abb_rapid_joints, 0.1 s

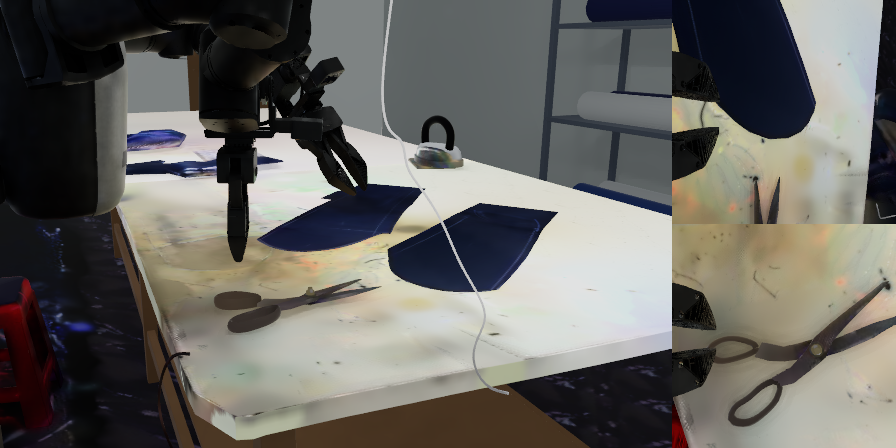R joints 73 -123 -59 -150 -172 -21 -72, 242 -142 85, -2 0 -100, -33 -95 1, 17. L joints 85 137 85 -111 81 46 3, 501 -6 143, 36 -55 -75, -91 -37 -17, 23. Camera 10 -1135 397, 36 90 -26, 93 -37 0
T_ROB_R: MoveAbsJ [73.3,-123.3,-58.9,-149.8,-171.7,-21.1,-71.6], vmax, fine, tool0;
T_ROB_R: g_MoveTo 17.1;
T_ROB_L: MoveAbsJ [85.0,137.2,85.1,-110.5,81.0,46.5,2.7], vmax, fine, tool0;
T_ROB_L: g_MoveTo 23.5;

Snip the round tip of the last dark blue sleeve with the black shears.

Stop;
